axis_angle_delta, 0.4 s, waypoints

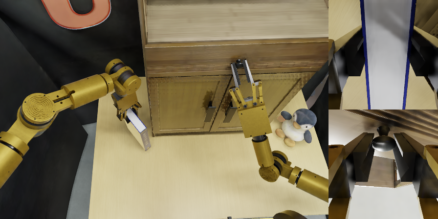R 464 -242 633, 71 31 64, -2 91 -42, 21. L 506 126 221, 2 -2 -100, 59 -81 3, 35. Camera 6 -2 1251, 46 -2 -89, -4 -100 0

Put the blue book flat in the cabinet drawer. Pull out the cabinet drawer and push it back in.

right gripper: 0.0
left position: -2.4 -0.1 14.1; rotation: -0.38 -0.13 -0.91 5.7; gripper: 0.0
